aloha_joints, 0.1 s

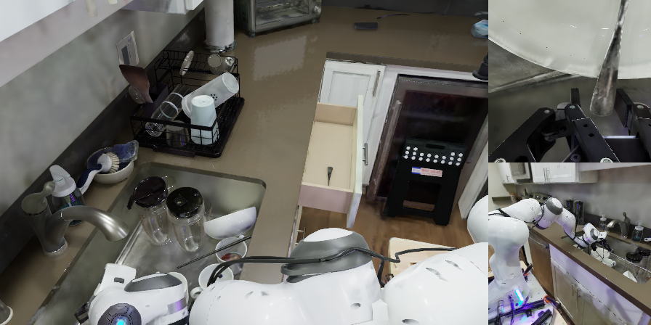R joints 37 81 -46 -74 0 167 70, 826 3 -113, 54 -48 -69, 60 80 -8, 39. Camera 355 447 764, 18 -75 -64, -97 -24 0
[0.642, 1.416, -0.798, -1.298, -0.002, 2.915, 1.225, 0.45]

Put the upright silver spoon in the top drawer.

[0.640, 1.441, -0.804, -1.259, 0.000, 2.884, 1.237, 0.44]
